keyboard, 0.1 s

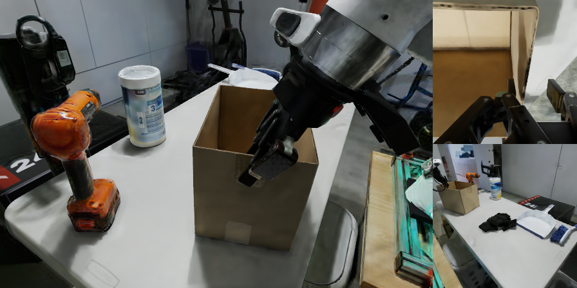R 57 236 290, -42 90 9, -19 1 -98, 42. Camera 434, 2 56 83, 100 -3 0

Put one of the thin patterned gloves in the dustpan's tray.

> r3
